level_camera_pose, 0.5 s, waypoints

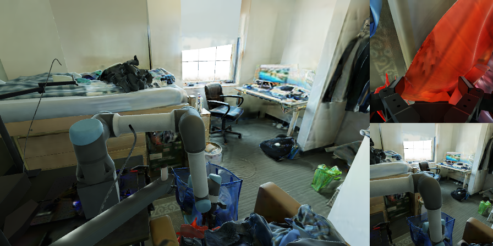R 124 945 677, -20 86 -46, 25 -41 -88, 85. Camera 1434, 0 39 92, 100 0 0
R531736419480586454525459412085

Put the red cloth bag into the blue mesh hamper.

R530740417480586454525459413085
